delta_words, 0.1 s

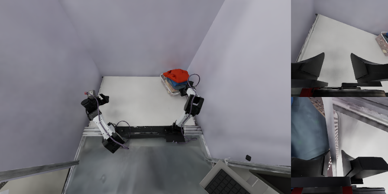R 447 878 603, 21 84 49, 33 42 -85, 36. L -372 727 429, 2 27 96, 94 -33 7, 88. Camera 957, 2 85 52, 100 -3 0

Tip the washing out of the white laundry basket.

R down 8 away 6 tipnear 1 tipright 1 close 1
